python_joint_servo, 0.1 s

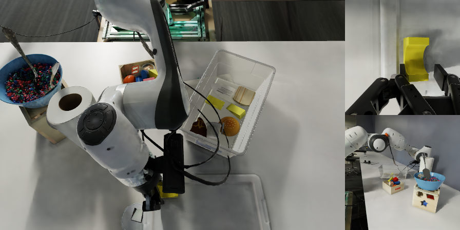R joints -4 55 9 -60 7 125 85, 817 66 35, 16 23 -96, 99 3 17, 46. Camera 918 110 670, -48 -2 -88, -1 100 -1
arm.servo_j([-0.070, 0.954, 0.153, -1.054, 0.130, 2.174, 1.479])
arm.gripper.move(0.046)

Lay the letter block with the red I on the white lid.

arm.servo_j([-0.072, 0.946, 0.155, -1.059, 0.131, 2.169, 1.477])
